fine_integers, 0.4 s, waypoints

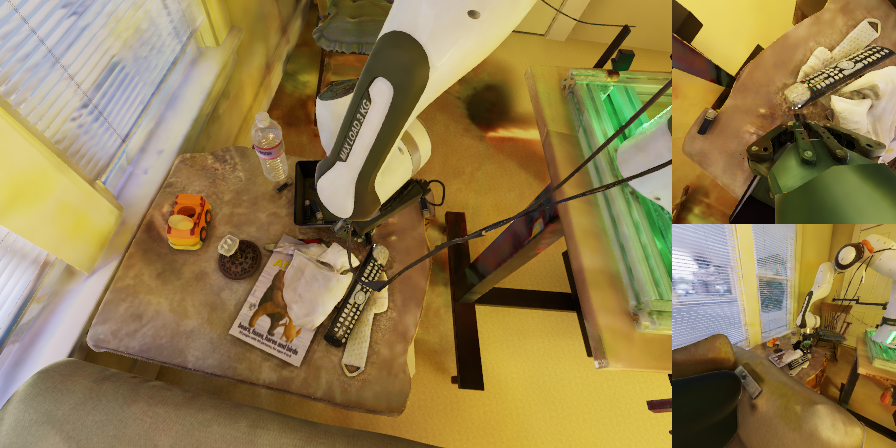R 462 70 40, -19 24 -95, 78 63 1, 9. Camera 496 383 721, 4 -45 -89, -100 -9 0
46167,7016,4025,-12340,-25786,-1999,911

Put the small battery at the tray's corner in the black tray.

52094,-2504,10163,-14799,-26475,-747,13
